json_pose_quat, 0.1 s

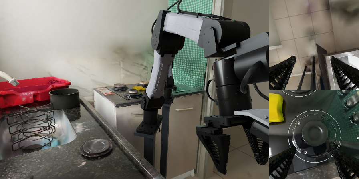R 93 -510 28, 28 -45 -85, -84 -54 0, 90. L -274 573 137, -19 27 -95, 80 60 0, 93. Camera -186 922 348, 33 -91 -23, -94 -34 0
{"right": {"position": [0.093, -0.510, 0.028], "rotation": [0.133, 0.843, -0.462, 0.242], "gripper": 0.090}, "left": {"position": [-0.274, 0.573, 0.137], "rotation": [0.147, -0.443, -0.881, -0.077], "gripper": 0.093}}

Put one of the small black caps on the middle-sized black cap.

{"right": {"position": [0.094, -0.512, 0.026], "rotation": [0.130, 0.844, -0.461, 0.241], "gripper": 0.089}, "left": {"gripper": 0.094}}
